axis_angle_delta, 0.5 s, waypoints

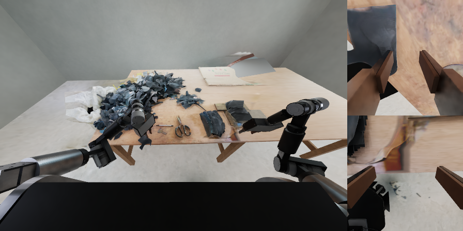R 479 -478 102, 24 1 -97, -2 -100 -2, 74. L 505 186 31, 0 -1 -100, 84 -54 0, 32. Base. Camera 135 1 656, 66 0 -75, 0 -100 0

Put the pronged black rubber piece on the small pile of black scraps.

right position: 0.0 0.0 0.0
left position: -1.9 4.8 -0.1; rotation: 0.02 -0.01 -1.00 1.9; gripper: 3.2
base: 0.0 0.0 0.2
